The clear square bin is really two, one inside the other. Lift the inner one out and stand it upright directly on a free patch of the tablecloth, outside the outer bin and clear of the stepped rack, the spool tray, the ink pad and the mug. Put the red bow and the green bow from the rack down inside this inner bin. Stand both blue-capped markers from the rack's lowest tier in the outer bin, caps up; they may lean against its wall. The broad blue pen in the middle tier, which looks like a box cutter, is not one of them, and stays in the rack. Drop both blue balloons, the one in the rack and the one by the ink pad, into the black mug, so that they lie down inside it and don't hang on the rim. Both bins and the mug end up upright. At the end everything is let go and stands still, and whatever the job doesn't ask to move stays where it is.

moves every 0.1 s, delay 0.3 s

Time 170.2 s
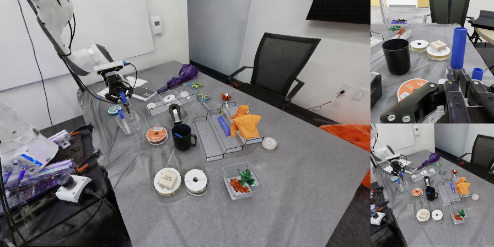C542 R425588383553525419417500445013e376469378

R506525502
R506523502
R506521502
R505521502
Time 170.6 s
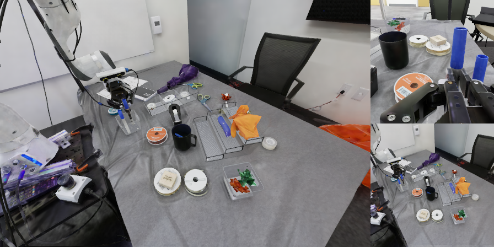C542 R426594382553525419417500445013e379472380

R505521501
R505521501
R505519501
R504516502
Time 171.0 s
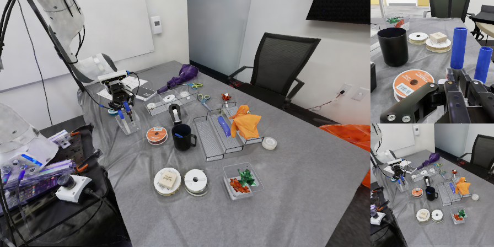C542 R426597382553525419417500445013e380474381

R504513503
R504511503
R504510503
R504510503
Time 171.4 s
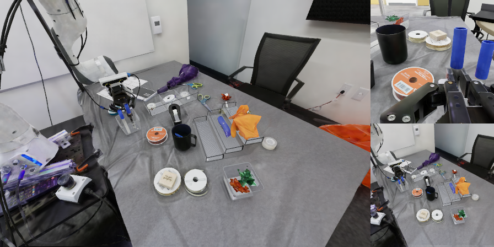C542 R426599381553525419416499445013e382476382

R503510503
R502507502
R501504502
hold
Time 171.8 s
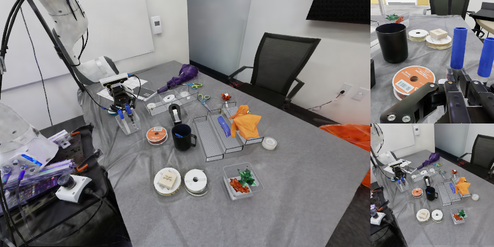C542 R427601381553526419416500445013e382477382

hold
R500497500
R499497500
R500497499
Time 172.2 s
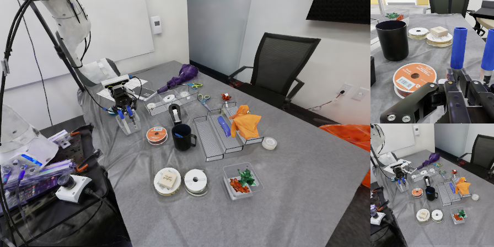C542 R428602382553525419416501445013e383478383

R500497499
R500497499
R500497499
R500497499
R500497499
R500497499
R499498499
R499498499
R499499498
R499499498
R499499498
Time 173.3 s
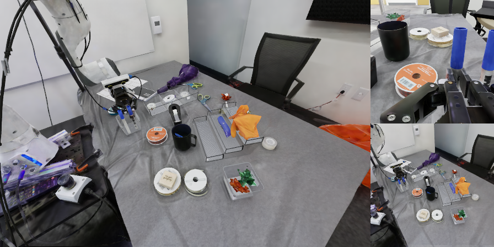C542 R428602382553525419416501445013e383478383

hold
hold
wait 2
R500503500
R500505500
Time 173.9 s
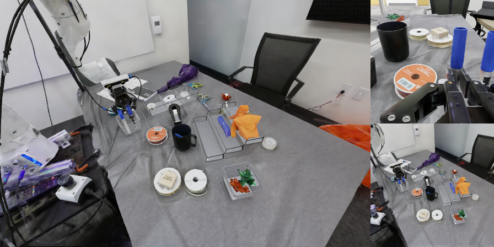C542 R427602382553525419416501445013e382478383

R500505500499500500515
R500505500500500500515
R500505501500500500515
R500505501500500500507
R500505501
R500505501
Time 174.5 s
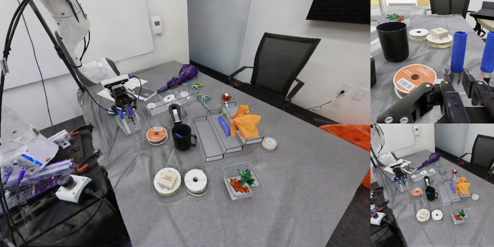C542 R428602382553525419416501445029e382478383

R500505501
R500505501
R500505501
R500504502
R501503502
R502502503
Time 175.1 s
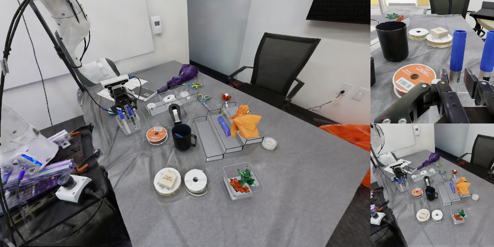C542 R427602381553525419416500445028e383478384

R502501502
hold
hold
hold
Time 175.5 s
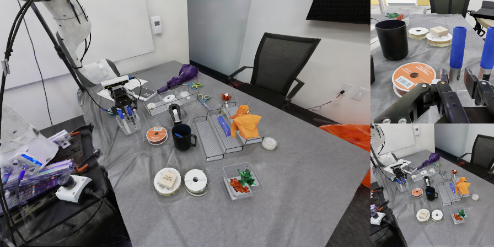C542 R427603382553525419416501445028e383479384

hold
R493496510
R487493519
R479482530499500500508
R472470536499501501508
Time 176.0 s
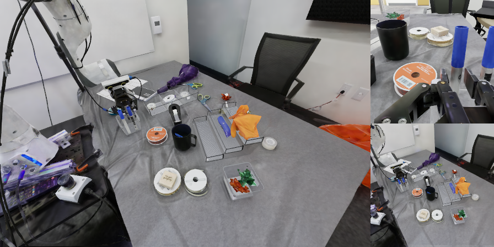C542 R428603382553525419416501445028e382479385

R476455527498502501521
R483443516498502502515
R492442504498502502521
R496445497499502502512
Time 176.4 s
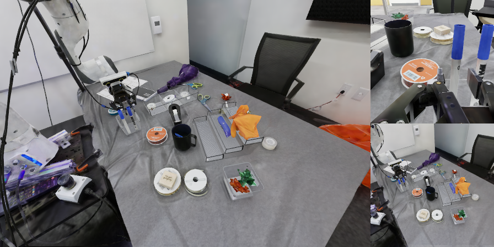C542 R422599392555525420417503444039e379477386

R496461492499502503509
R494475490498501503500
R493485489498501503500
R493491489498501503500
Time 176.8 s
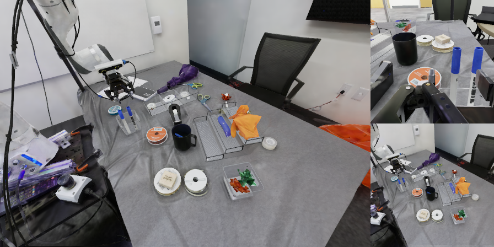C542 R422586396555525420417504444060e374472383

R493492490498502503500
R494492491498502503500
R495491493499501502500
R497493495
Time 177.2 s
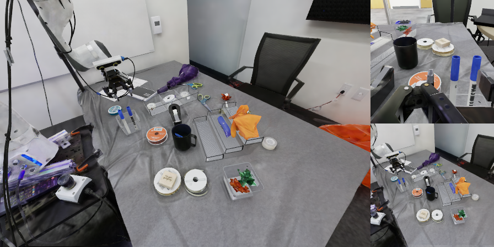C542 R421584395555525420417503444060e373470381

R498495497
R499497499
hold
R500502501
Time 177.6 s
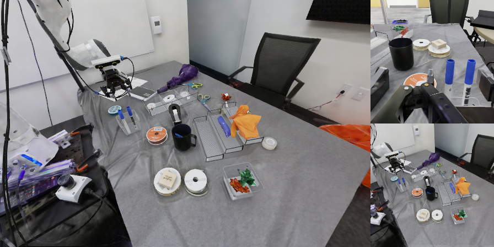C542 R420582393553525419416501445060e372468380

R501503501
R501503501
R501503501
R501503501
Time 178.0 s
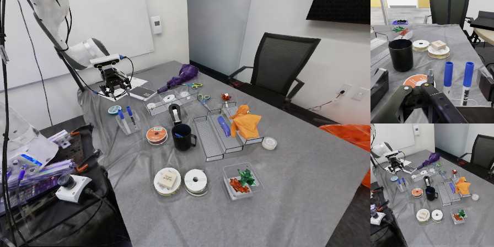C542 R420582393554525419417501445060e372468379

R501503501
R501503501
R501503501
R501503501
R501502501
R501502501
R501502502
R501501502
R501501502
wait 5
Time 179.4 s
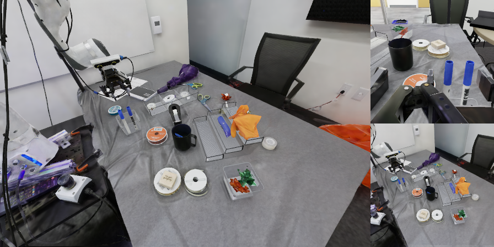C542 R420582393553525419416501445060e372468380

hold
hold
hold
hold
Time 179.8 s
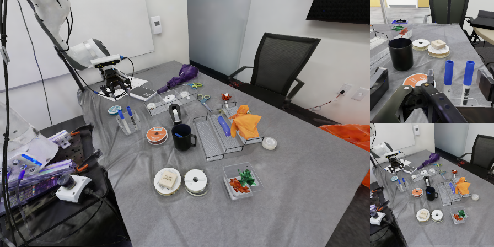C542 R420582393553525419416501445060e372468380

hold
hold
hold
hold
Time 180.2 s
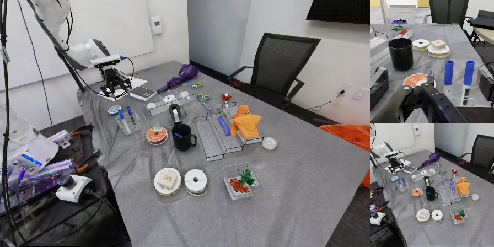C542 R420582393553525419416501445060e372468380

hold
hold
hold
hold
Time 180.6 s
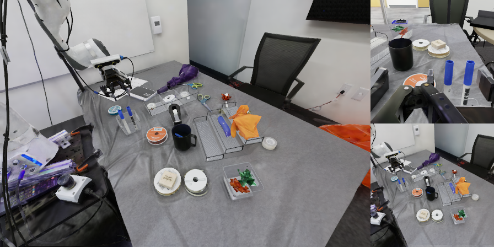C542 R420582393553525419416501445060e372468380

done
